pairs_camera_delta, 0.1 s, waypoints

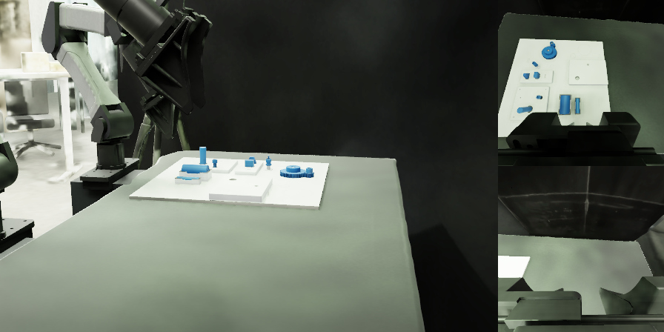R -80 -87 810, 74 67 3, -14 21 -97, 73. L -173 -71 1267, 56 83 4, -19 18 -97, 24. Camera 333, 0 -97 -22

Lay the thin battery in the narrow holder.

R: position x=+0 y=+1 z=+0 rotation rx=+0.1 ry=+0.0 rz=+0.1 | L: position x=+4 y=-14 z=-7 rotation rx=-1.0 ry=-0.3 rz=-1.7 grip=+1
